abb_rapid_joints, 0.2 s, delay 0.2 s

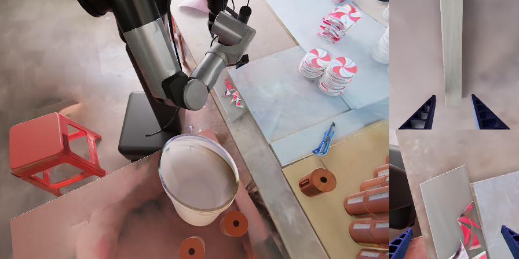R joints -29 -32 48 -113 -46 83 -130, 233 -31 100, -7 37 -93, 98 20 1, 103. L joints -17 59 -55 -112 39 68 53, 191 258 22, 2 -1 -100, -36 -93 0, 43. Camera 186 -665 850, -7 42 -91, 100 6 -5
T_ROB_R: MoveAbsJ [-28.9,-32.3,47.9,-112.9,-45.8,83.0,-130.2], vmax, fine, tool0;
T_ROB_R: g_MoveTo 103.4;
T_ROB_L: MoveAbsJ [-17.4,58.6,-55.3,-112.4,38.7,67.9,53.0], vmax, fine, tool0;
T_ROB_L: g_MoveTo 43.2;

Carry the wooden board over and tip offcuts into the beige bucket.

T_ROB_R: MoveAbsJ [-32.3,-24.9,55.0,-106.1,-42.1,83.0,-133.4], vmax, fine, tool0;
T_ROB_L: MoveAbsJ [-16.8,61.2,-54.5,-116.9,39.4,69.4,51.5], vmax, fine, tool0;
T_ROB_L: g_MoveTo 50.3;
